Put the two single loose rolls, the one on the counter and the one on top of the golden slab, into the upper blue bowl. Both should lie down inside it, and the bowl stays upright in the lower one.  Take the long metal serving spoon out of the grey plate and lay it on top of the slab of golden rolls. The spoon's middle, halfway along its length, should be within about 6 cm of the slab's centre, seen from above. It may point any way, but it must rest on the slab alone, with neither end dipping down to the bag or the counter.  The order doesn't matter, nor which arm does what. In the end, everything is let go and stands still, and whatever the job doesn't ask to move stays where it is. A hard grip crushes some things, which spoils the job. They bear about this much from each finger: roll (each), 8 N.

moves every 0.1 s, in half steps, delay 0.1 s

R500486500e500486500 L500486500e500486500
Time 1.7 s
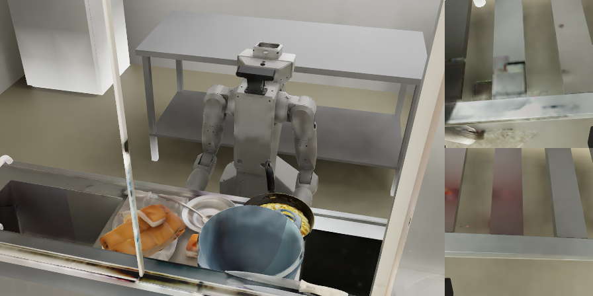C535 R433955683472561426404486525089e482924826 L572957642487563424405513527090e604924789 E500518

R500476500e502472499 L495468497e499472498
R500462500e502462499 L495452497e499462498
R500460500e502458499 L493446496e499458498
R501460502e502454499 L493446498e499454498
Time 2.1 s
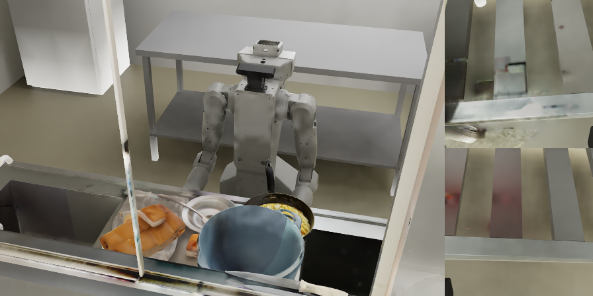C535 R433952682472561426404486525089e482921826 L572955642487564424405513527090e604921789 E500518

R501458502e500454500 L495446497e499454498
R499460502e500454500 L495446497e499454498
R499460502e502454499 L493446498e499454498
R498460501e501454498 L493446498e499454498
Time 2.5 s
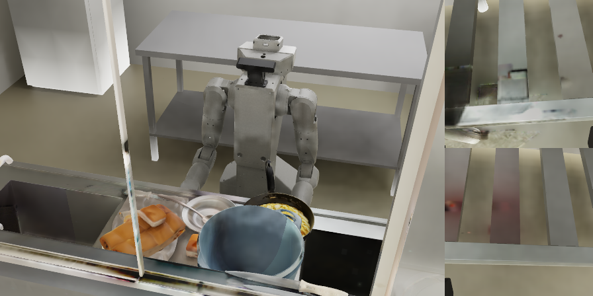C535 R433944682472561426404486525089e482913826 L572947642487564424405513527090e604913789 E500518

R501460502e502454499 L495446497e499454498
R501460502e502454499 L495446497e499454498
R498460501e501454498 L497448497e499454498
R498460501e499454498 L497450497e499454498
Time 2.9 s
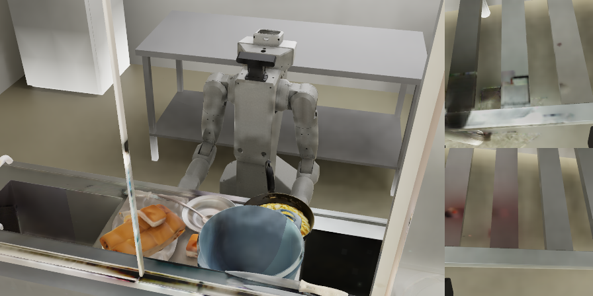C535 R433937682472561426404486524089e482906826 L572940642487563424405513527090e604906789 E500518

R498460501e500454500 L499450498e499454498
R498458501e502454499 L498452499e499454498
R498458501e502454499 L500452500e500454500
R500458500e502454499 L500452500e500454500
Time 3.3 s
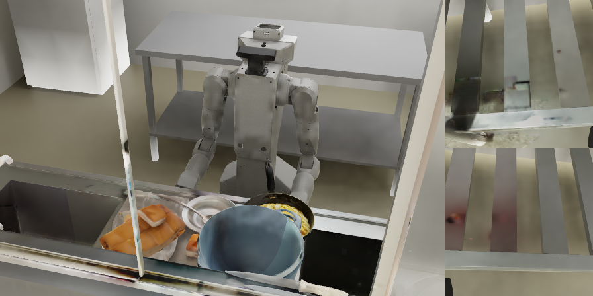C535 R433930682472561426404486524089e482899826 L572933642487563424405513527090e604899789 E500518

R501458502e502454499 L500454500e500454500
R499458502e500454500 L498454501e500454500
R498460501e499454498 L498454501e500454500
R498460501e502454499 L498454501e500454500
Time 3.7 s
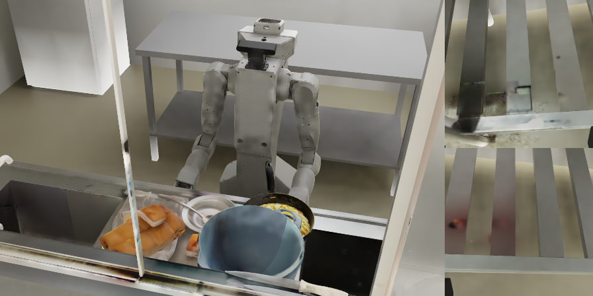C535 R433924682472561426404486524089e482893826 L572926642487563424405513527090e604893789 E500518

R499460502e502454499 L498452499e499454498
R501460502e502454499 L500454500e500454500
R498460501e502454499 L498454501e500454500
R498460501e501454498 L498454501e500454500
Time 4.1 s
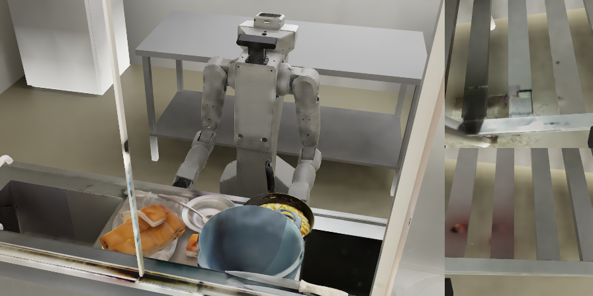C535 R433916682472561426404486524089e482885826 L572918642487563424405513527090e604885789 E500518

R500458500e502454499 L500454500e500454500
R498458501e500454500 L500454500e500454500
R499460502e500454500 L498454501e500454500
R499466502e502460499 L498460501e500460500
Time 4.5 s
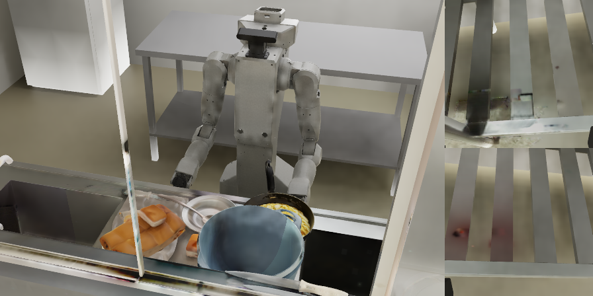C535 R433910682472561426404486524089e482879826 L572912642487563424405513527090e604879789 E500518

R498478501e501474498 L500474500e500474500
R498492501e502486499 L498486501e500486500
Re502494499 L498494501e500494500
Re500496500 L500496500e500496500
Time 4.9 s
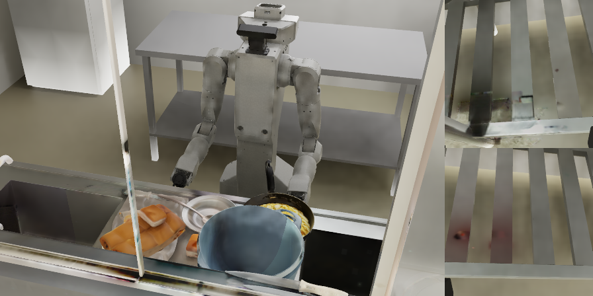C535 R433905682472561426404486524089e482875826 L572908642487563424405513527090e604875789 E500518

Re500496500 L500496500e500496500
L498496501
L498496501
L498496499
L499496498
hold
L500496500
L500496500
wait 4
R502496499
L500496500
R495482518499490496500 L516482512501510502500
R488466537498480494500 L532468524500520506500
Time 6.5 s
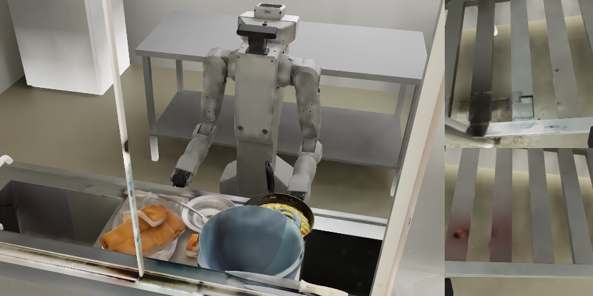C535 R434906683473561426404487523089e480874828 L571907642486563424405513528090e606874790 E500518

R467442572496466493500 L570442542498536509500
R450426595495456491500 L602432558500546508500
R453408605492444488500e343430620 L611412568501558510500e713428524
R453392611492434486500e328408618 L616390577500568515500e728404518
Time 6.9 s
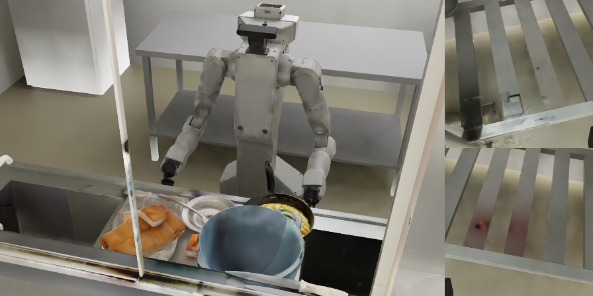C535 R430897693493561421400494504089e466870839 L580899648467562429412506546090e624871792 E500518

R451366606495424489481e308388601 L614362571499580513500e738380494
R448356596496424493481e309378580 L610354564500582508500e726370477
R459364581497430497490e330386561 L593360557500574506500e695376469
R459356568498430499480e332380540 L584346545499576504500e683368450
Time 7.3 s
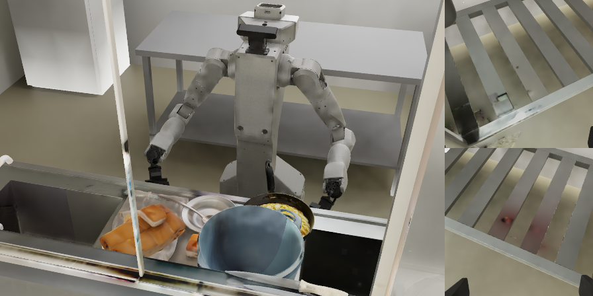C535 R424885704517558420402500478069e447861851 L591888654446559440426501567090e646862792 E500518

R467374553500440500480e359394524 L569362537500566500500e652382448
R465368545501440502490e362390506 L566356527499568498500e638378431
R470392534501452502500e391410498 L553376518499556498500e609394438
R471406523501460502493e410422492 L547390512499548496500e589406439
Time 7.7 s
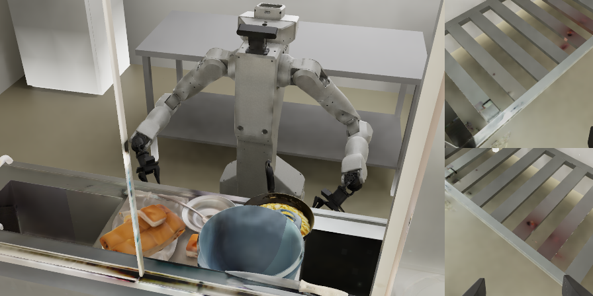C535 R420868712541557428413501451048e429848854 L599871659430557458448499585090e665849786 E500518

R473424514499470504492e430436487 L543406504499540496500e568420445
R482458503499486504495 L527442499499522496500e538450464
R496486501 L512476490497504497500
R507500502
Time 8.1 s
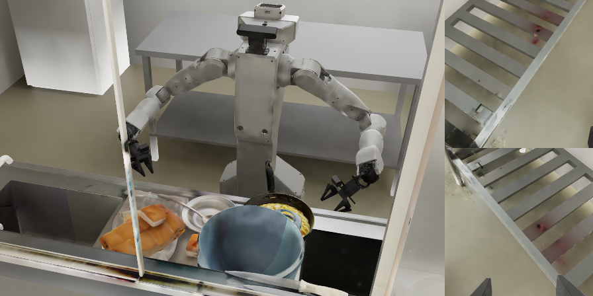C535 R415856714551558436422499437040e417838853 L606856659424558473467501594090e676837778 E500518

R507502502 L495508505
R504500501 L499502504
R504498501
R502498501
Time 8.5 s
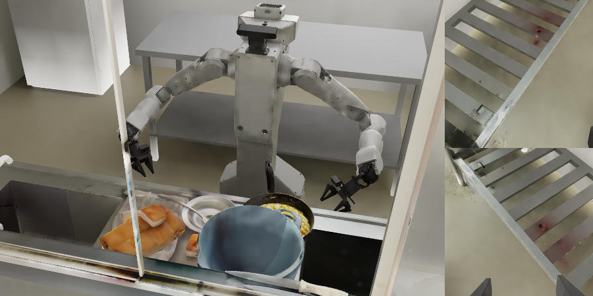C535 R416857714551558436422499437040e417838853 L606857659423558473467500594090e676837778 E500518

hold
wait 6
R500482500e500482500 L499482498e499482498
R500468500e500468500 L500470500e499468498
R498462501e502458499 L500460500e498458499
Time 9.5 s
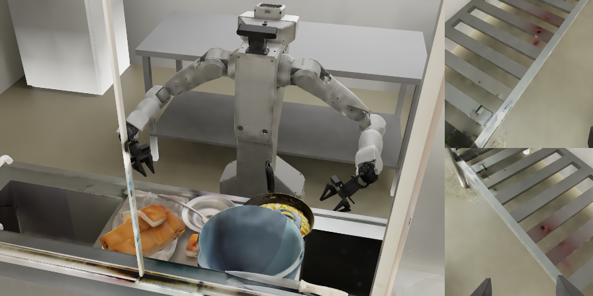C535 R416856714552557437423500437040e417837853 L605857660423558473467500594090e676837778 E500518

R496452499e504450499 L503452497e498448499
R498450499e501450498 L501450498e498448499
R498454499e503450497 L502454499e496450499
R498452499e504448499 L502452499e496448499
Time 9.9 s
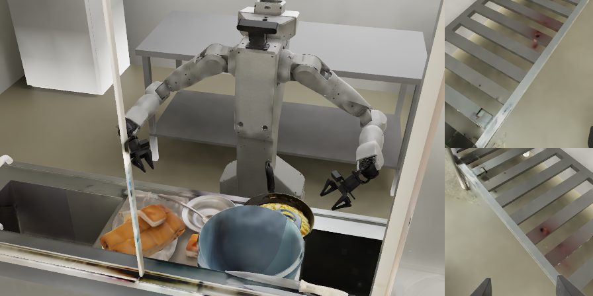C535 R416851714552557436422500437040e417832853 L605851660423558473467500594090e676832778 E500518

R498450499e501448498 L502450499e498448499
R498456499e504450499 L502454499e496450499
R498452499e506446498 L502454499e496446499
R499450498e504448499 L499452498e496446499
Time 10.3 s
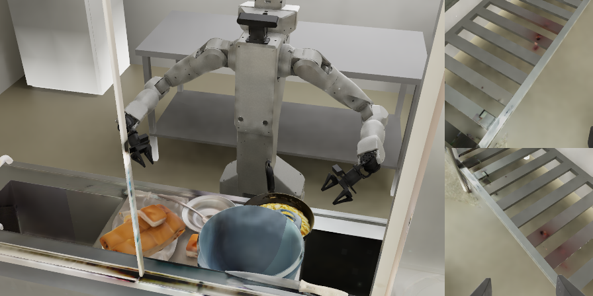C535 R416843714552557437423500437040e416825853 L605844660423558473467501594090e676825778 E500518

R499450498e502450499 L500452500e498450499
R498454501e502452499 L500456500e498452499
R496452499e504448499 L500454500e496450499
R498450499e501450498 L500450500e497448497
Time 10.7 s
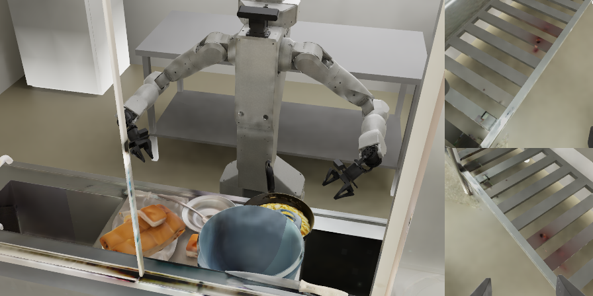C535 R417836714552557437423500437040e417818853 L606837659423558472467501594090e676817778 E500518

R498454499e504452499 L502454499e496450499
R498452499e504448499 L502454499e496448499
R498452499e502448499 L501452498e498448499
R498456501e506450498 L502456499e496450499
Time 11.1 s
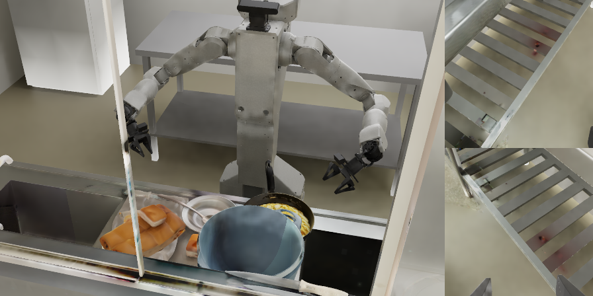C535 R416829714552557437423500437040e417810853 L605829660423558473467500594090e676809778 E500518

R498452499e506446498 L502452499e496446499
R498450499e504448499 L502452499e496448499
R499450498e502450499 L500452500e498450499
R498454499e502452499 L500456500e497452497
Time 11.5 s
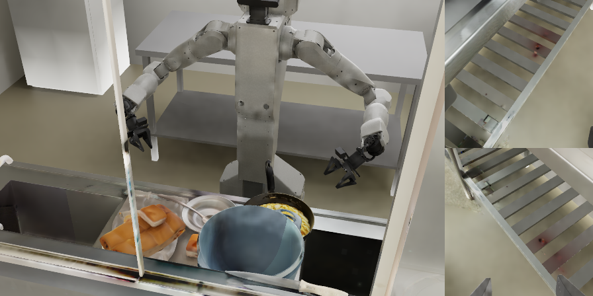C535 R416822714552557437423500437040e417803853 L606822659423558472466501594090e676802778 E500518

R498452499e504448499 L500454500e496450499
R498450499e502448499 L499452498e497450497
R498454499e504452499 L500456500e496450499
R496452499e504448499 L500452500e496448499
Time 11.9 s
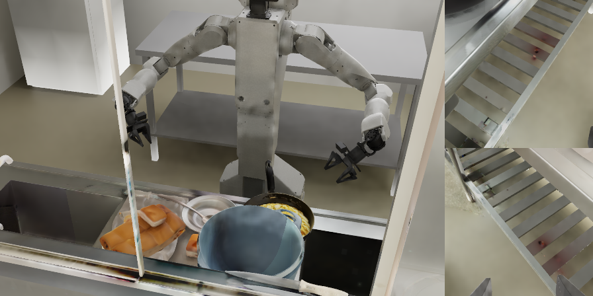C535 R416815714552557437423500437040e416796853 L605815659423558472467501594090e676796778 E500518

R498450499e502448499 L500452500e498448499
R498454501e506450498 L500456500e496450499
R498452499e506446498 L502452499e496446499
R498450499e504448499 L501450498e496448499
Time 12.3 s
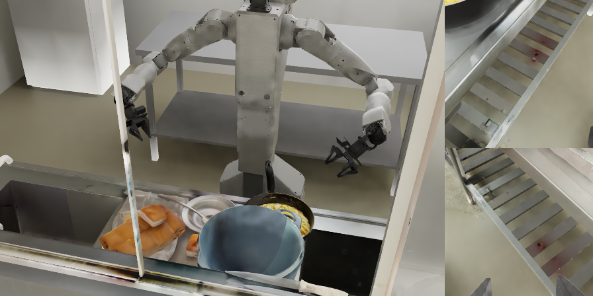C535 R416807714552557437423500437040e416789853 L605808660423558472467501594090e676789778 E500518

R499450498e502450499 L500452500e497450497
R498456499e502452499 L500456500e498452499
R498452499e504448499 L500454500e496450499
R498450499e502450499 L500452500e497450497
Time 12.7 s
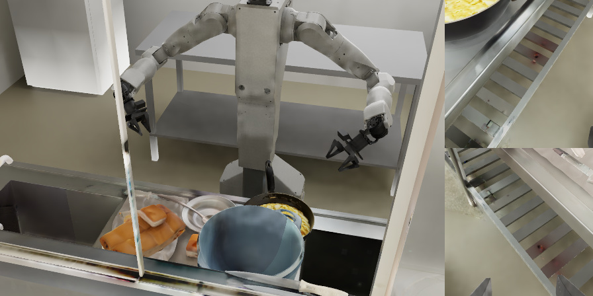C535 R417800714552557437423500437040e417782853 L605801659423558472467501594090e676781778 E500518

R498456501e504452499 L502456499e496450499
R498452499e504448499 L500452500e496448499
R498450499e502448499 L501450498e497448497
R498454499e504450499 L500456500e496450499
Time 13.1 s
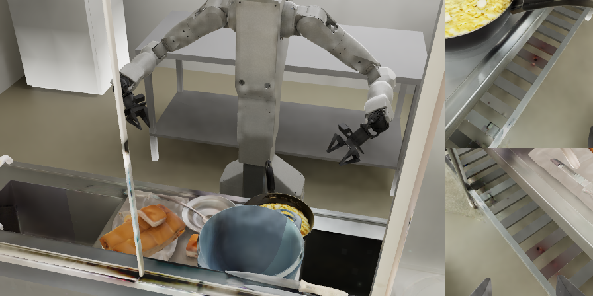C535 R416794714552557437423500437040e417776853 L605795660423558473467500594090e676775778 E500518

R498452499e506446498 L502452499e496446499
R498450499e504448499 L502452499e496448499
R500452500e502450499 L500452500e498450499
R498454499e502452499 L500456500e498452499
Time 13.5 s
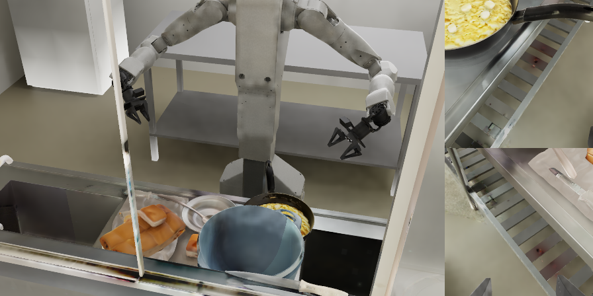C535 R416787714552557437423500437040e417768853 L606787659424558472466501594090e676768778 E500518

R496452499e503448497 L500454500e496448499
R498450499e502450499 L499450498e497450497
R498456501e504452499 L502456499e496452499
R498452499e504448499 L502454499e496448499
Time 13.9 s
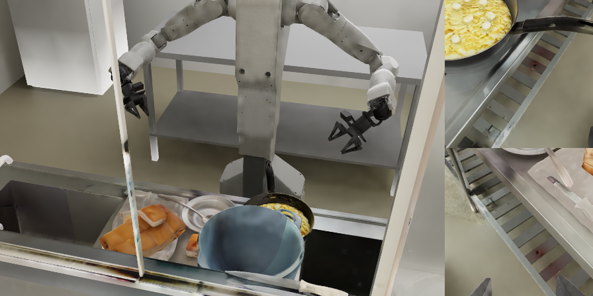C535 R416780714552557437423500437040e416761853 L605780659423558472467501594090e676761778 E500518

R498450499e501448498 L500450500e498448499
R498456499e504450499 L500456500e496450499
R498452499e506446498 L502454499e496446499
R498464499e504462499 L501464498e495460497
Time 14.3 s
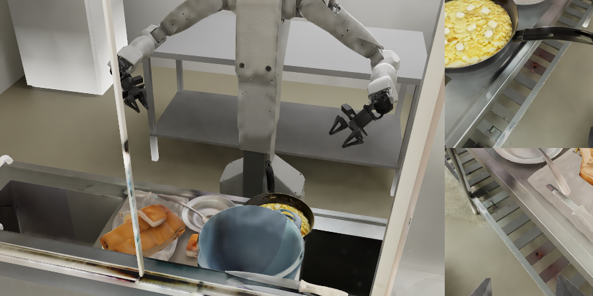C535 R416772714552557437423500437040e416754853 L605773659423558472467501594090e676754778 E500518

R498480499e502480499 L500480500e498478499
R498492499e500492500 L498494501e498492499
R500496500e500496500 Le499496498
R500496500e500496500 Le499496498
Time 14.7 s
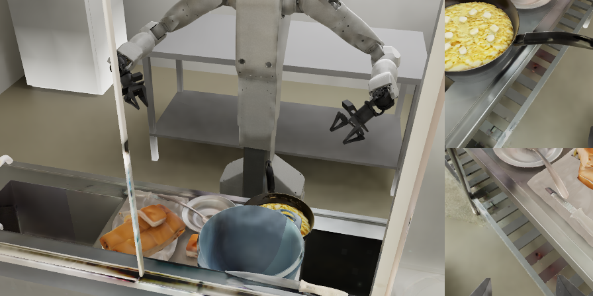C535 R416770714552557437423500437040e417750853 L606770659424558472466501594090e676750779 E500518

R499496498
R498496499 L502496499
R500496500 L500496500
R500494500 L500496500
R500496500 L500496500
L500496500
L500496500
R500496500 L500496500
R500496500
R500496500
L500496500
L500496500
hold
R500496500 E501690
E501690
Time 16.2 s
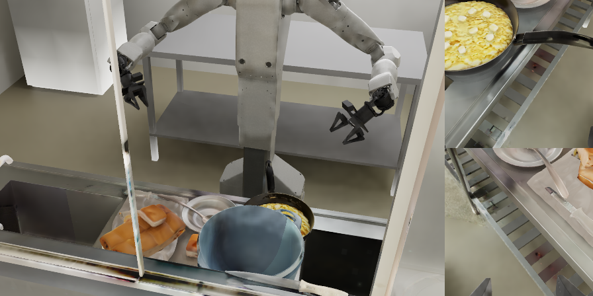C535 R416770714552558437423500437040e417750853 L606770659424558472466501594090e676750779 E500523

R500496500 E500647
R500496500 E500572
L500496500 E500516
hold
